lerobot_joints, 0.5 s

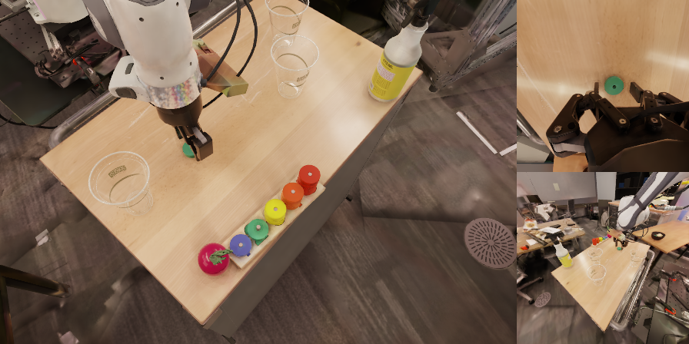R joints -2 25 -6 -122 6 149 88, 567 -86 19, 0 0 -100, 99 -17 0, 62. Camera 897 -267 601, -30 34 -89, 74 67 1
{"j1.pos": -2.1, "j2.pos": 24.8, "j3.pos": -6.4, "j4.pos": -122.2, "j5.pos": 5.5, "j6.pos": 148.7, "j7.pos": 87.6, "grip.pos": 71}

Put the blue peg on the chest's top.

{"j1.pos": -1.2, "j2.pos": 23.5, "j3.pos": -7.5, "j4.pos": -119.0, "j5.pos": 3.9, "j6.pos": 144.0, "j7.pos": 88.5, "grip.pos": 72}
